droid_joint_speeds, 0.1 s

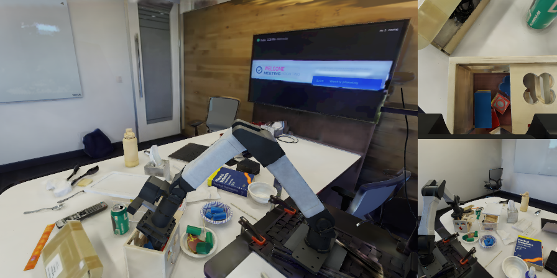R joints 41 131 86 -17 2 7, 363 314 121, 36 28 -89, 56 -83 -3, 35. Camera -91 567 678, 66 -67 -34, -70 -71 4

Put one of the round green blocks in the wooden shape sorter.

[-0.20, -0.53, -0.27, -0.31, -0.05, -0.31, 0.51]
